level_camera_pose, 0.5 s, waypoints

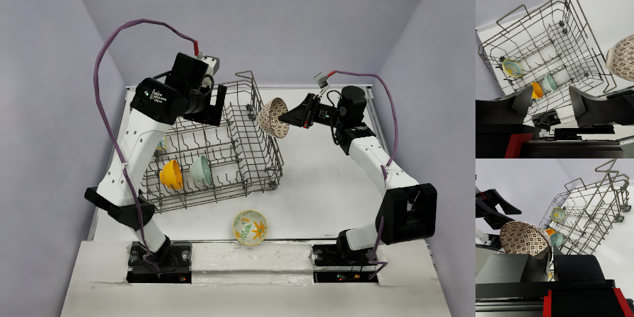R 138 661 528, -90 9 42, 34 73 59, 5. L -97 595 488, 19 73 66, 96 0 -27, 82. Camera 966, 0 87 50, 100 0 0
R535665382410509542534573559005 L476649372519573566596500473082

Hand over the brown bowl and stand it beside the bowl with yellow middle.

R523660391411500546533569564000 L489644368550559563586465464082
